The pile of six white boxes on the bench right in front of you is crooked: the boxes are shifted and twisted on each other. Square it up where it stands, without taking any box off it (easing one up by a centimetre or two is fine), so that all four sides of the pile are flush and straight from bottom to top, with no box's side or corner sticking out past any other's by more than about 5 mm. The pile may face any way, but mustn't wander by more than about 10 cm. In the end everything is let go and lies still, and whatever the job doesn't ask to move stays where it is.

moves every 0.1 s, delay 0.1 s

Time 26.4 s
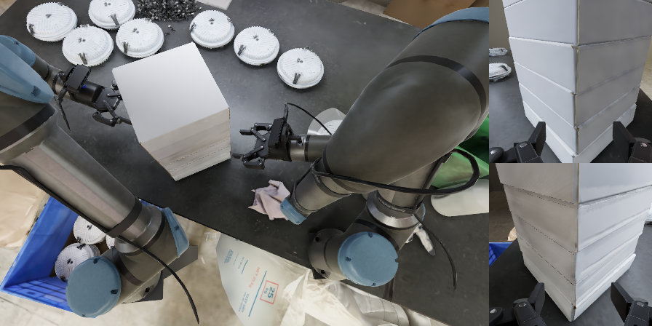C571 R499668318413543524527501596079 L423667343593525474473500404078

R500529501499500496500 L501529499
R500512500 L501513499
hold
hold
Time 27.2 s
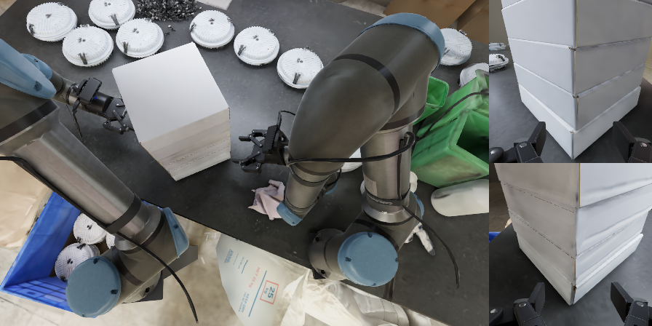C571 R496675319414546524527500596063 L426675342593525474474500404064

R485499505500500500480 L515499497501500500478
R493498502500500500485 L508499499501500500485
R495498501 L505498499
R497498501 L503497499
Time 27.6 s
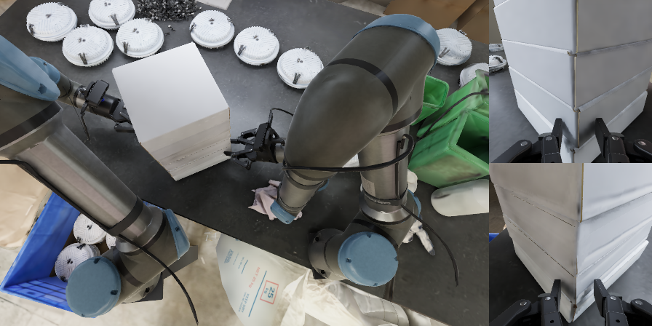C571 R492674320414546524527500596043 L430675341593525475474500404042

R497497501 L503497499
R498494501 L503494499
R498491501 L503492499
R498492500 L503492500
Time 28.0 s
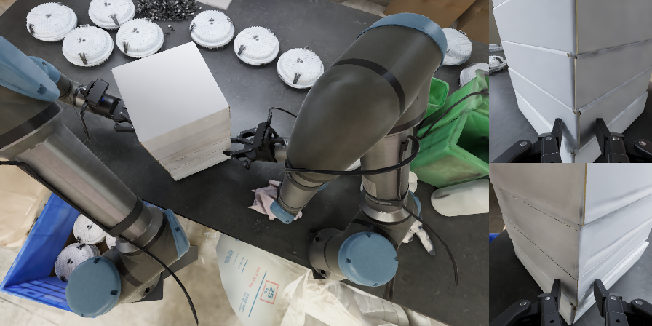C571 R492673321415546524527500596043 L430673341593526475474501403042

R498495499 L503495501
R498498499 L503498501
R498498498 L503499501
R499499499 L502501501
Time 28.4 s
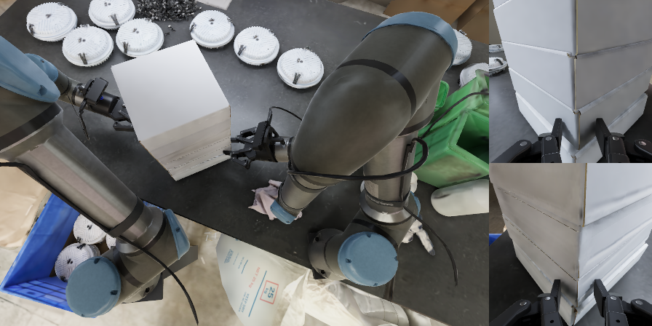C571 R492673320415546524527500596043 L430672341593526475474501404043

R500501499 L502502501
R500502499500500501518 L501503501499500500518
R500502500500500501518 L501502501499500500518
R508501498500500500536 L493501503499500500536
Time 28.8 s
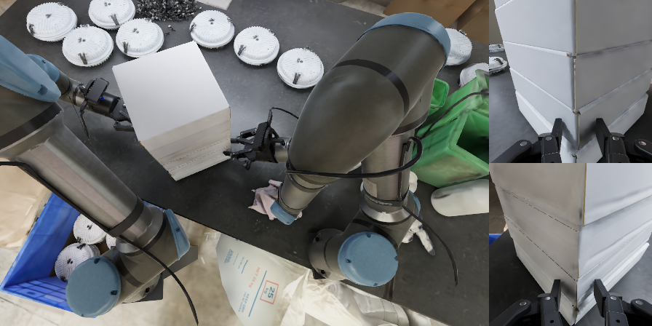C571 R492673320414545524527500596055 L430673342593525475474500404054

R516501496500500500524 L485501505500500500524
R528496493500500500518 L472497508500500500518
R533492491500500500506 L466492509500500500509
R535486491 L465486510
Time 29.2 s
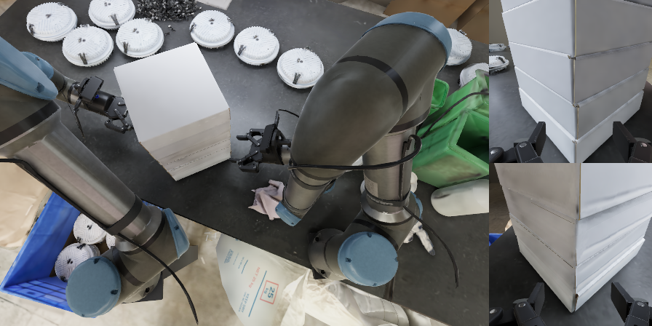C571 R500672318414546524527500596079 L422672344593525474474500404078

R532483492 L469483509
R522483495 L478485506
R516487496 L484487504
R507493498 L493493502
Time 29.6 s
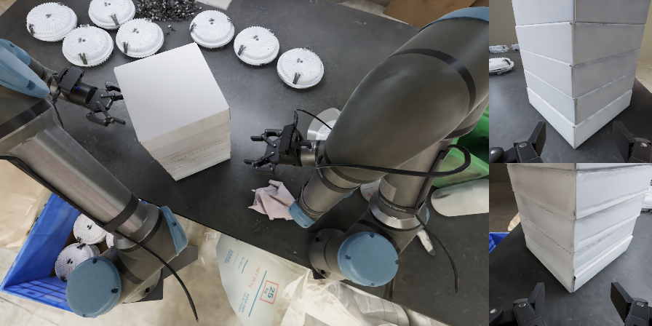C571 R509666315414546524527500596079 L413666347593525474474500404078

R504497499 L496497501
hold
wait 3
R498495501 L502495500
R496490501501500501500 L504490500
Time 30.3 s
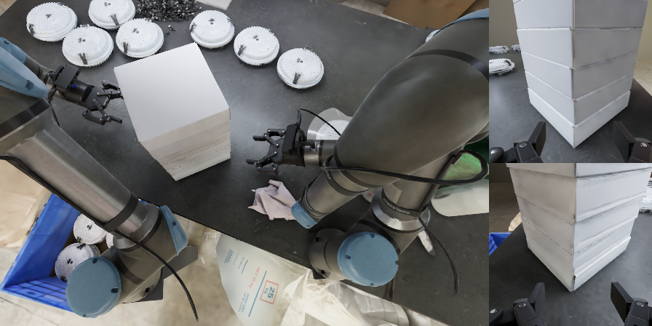C571 R510666315414546524527500596079 L412666347593525474474500404078

R492479502501500503500 L508478499
R489472503501500505500 L512470498
R485461504502500507500 L515460497
R484457504503500509500 L517455496
